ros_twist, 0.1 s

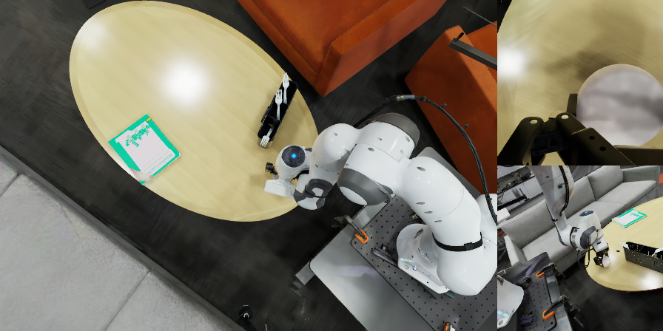R 484 100 40, 3 0 -100, 86 51 3, 74. Camera 355 403 1536, 16 -15 -97, -70 -71 0

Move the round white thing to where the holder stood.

twist: {linear: {x: -0.002, y: 0.085, z: -0.009}, angular: {x: 0.00, y: 0.00, z: 0.00}}
gripper: {position: 0.034}
